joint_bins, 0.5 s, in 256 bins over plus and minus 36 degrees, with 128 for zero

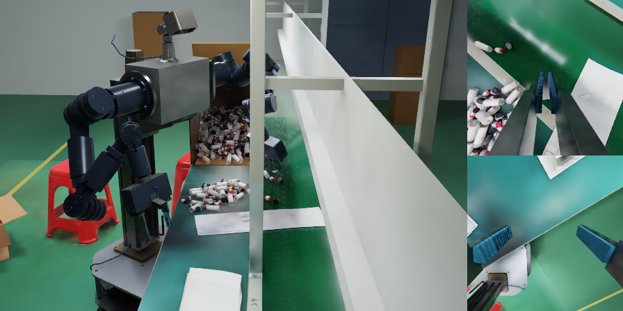R joints 120 -67 61 132 35 -128 -131, 304 -427 106, 28 1 -96, 1 -100 -1, 91. L joints -31 121 -151 55 -122 -100 38, 395 159 143, 14 49 -86, 95 -32 -3, 8. Camera 1254 -1414 842, -53 78 -34, 83 56 0

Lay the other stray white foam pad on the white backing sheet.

128 128 128 128 128 128 128 254 155 121 116 120 168 163 219 11
